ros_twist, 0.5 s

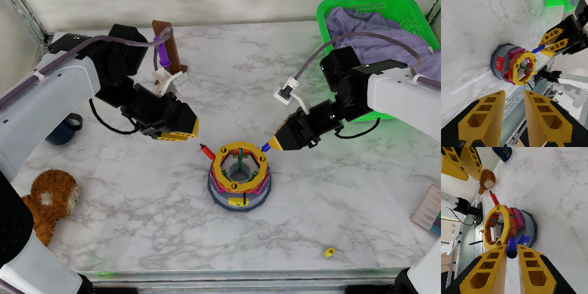R 305 -78 107, -14 81 -57, 71 -31 -63, 13. L 298 92 158, -15 -66 -74, -19 -71 68, 26. Camera -4 8 696, 45 4 -89, -1 -100 -5

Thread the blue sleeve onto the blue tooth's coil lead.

right_twist: {linear: {x: -0.011, y: 0.005, z: -0.009}, angular: {x: -0.01, y: 0.03, z: 0.00}}
right_gripper: {position: 0.000}
left_twist: {linear: {x: 0.000, y: 0.000, z: 0.000}, angular: {x: 0.00, y: 0.00, z: 0.00}}
left_gripper: {position: 0.027}
